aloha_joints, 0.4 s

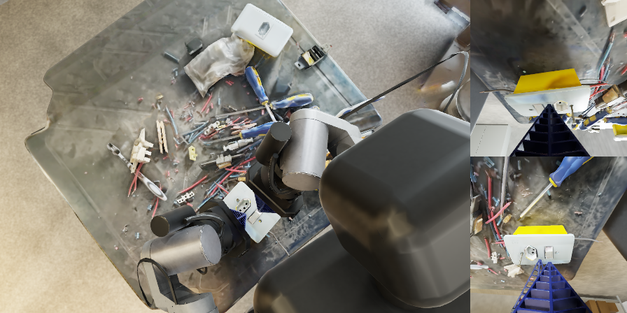R joints -12 -4 38 -112 -20 101 33, 187 39 92, -6 26 -96, -97 -24 0, 0. L joints 9 14 -14 -119 35 88 -21, 196 80 62, 3 -43 -90, 100 7 0, 0. Camera 119 148 1276, 16 -10 -98, -55 -84 0
[0.158, 0.241, -0.242, -2.075, 0.615, 1.529, -0.369, 0.00, -0.209, -0.063, 0.658, -1.957, -0.347, 1.761, 0.569, 0.00]

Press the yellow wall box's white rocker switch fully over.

[0.159, 0.240, -0.244, -2.071, 0.609, 1.529, -0.372, 0.00, -0.264, -0.121, 0.721, -1.918, -0.405, 1.692, 0.651, 0.00]
